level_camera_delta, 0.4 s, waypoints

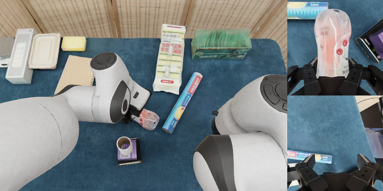R 201 601 111, -1 100 -1, -38 -1 -92, 85. L -29 770 234, 21 97 -12, -50 0 -87, 51. Camera 865, 0 93 37, 100 -1 0

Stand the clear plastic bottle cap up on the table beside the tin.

R500500500500500500501 L460475493512465533461
